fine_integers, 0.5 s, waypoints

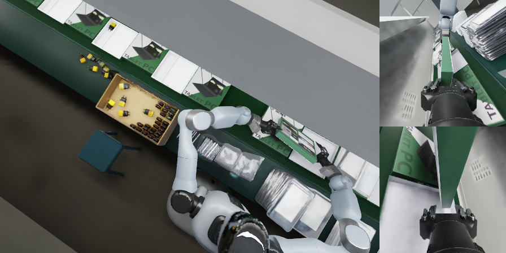R 674 -365 72, 64 46 -61, 72 -11 68, 58. L 593 -97 199, 27 -86 -43, -73 11 -68, 32. Camera 137 264 1368, 17 10 -98, 53 -85 0
67433,-36482,7182,17955,19677,12842,5846,59323,-9739,19852,12182,-21590,15389,3198

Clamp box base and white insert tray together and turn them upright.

68565,-34974,6397,18005,19678,12815,0,59355,-9741,19914,12166,-21561,15407,0
